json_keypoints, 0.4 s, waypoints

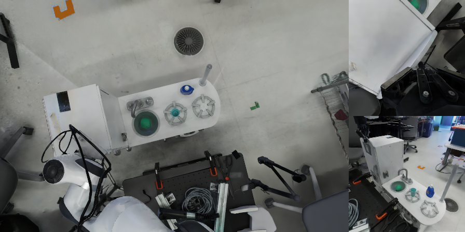R 454 389 414, -2 -1 -100, -73 -68 2, 0. Camera 497 21 1503, 7 -1 -100, -19 -98 -1
{"arm": {"points": [456.1, 389.8, 533.8, 461.4, 395.7, 413.7, 446.7, 382.1, 414.0]}}

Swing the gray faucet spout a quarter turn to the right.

{"arm": {"points": [422.1, 338.6, 560.0, 449.1, 356.1, 440.6, 399.8, 322.0, 439.5]}}
